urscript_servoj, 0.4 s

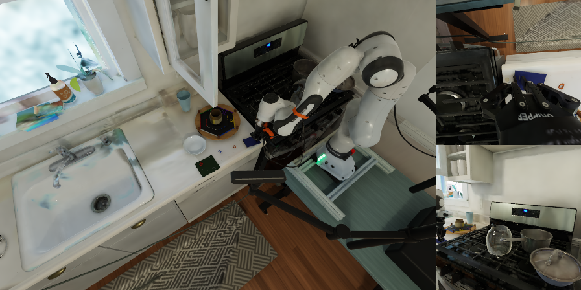R joints 47 7 -3 -152 -1 159 49, 294 -307 29, 0 0 -100, 100 -8 0, 20. Camera 867 132 1056, -28 -44 -85, -84 54 0
servoj([0.8156, 0.1144, -0.0556, -2.6482, -0.0093, 2.7670, 0.8636])
rq_move(197)

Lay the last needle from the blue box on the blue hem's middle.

servoj([0.8231, 0.1596, -0.0563, -2.6210, -0.0093, 2.7789, 0.8969])
rq_move(200)
